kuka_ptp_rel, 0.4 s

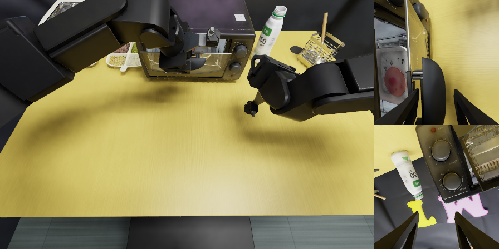R joints -84 42 117 -119 26 44 71, 584 -180 170, 98 3 -21, 5 93 37, 49. L joints 64 -26 -66 93 46 -36 -68, 592 22 159, 36 -37 -86, -91 6 -41, 48. Torso joints 100. Base. Camera 217 25 470, 50 -1 -87, 0 -100 1

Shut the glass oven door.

R: PTP_REL {A1 5.22, A2 -5.18, A3 -2.97, A4 3.93, A5 2.65, A6 12.47, A7 5.96}
R: GRIP(50.6)
L: PTP_REL {A1 4.28, A2 2.91, A3 -0.03, A4 -11.10, A5 6.08, A6 -4.78, A7 -0.64}
L: GRIP(50.3)
SET_base({forward 0.0, left 0.0, turn_left -0.12})
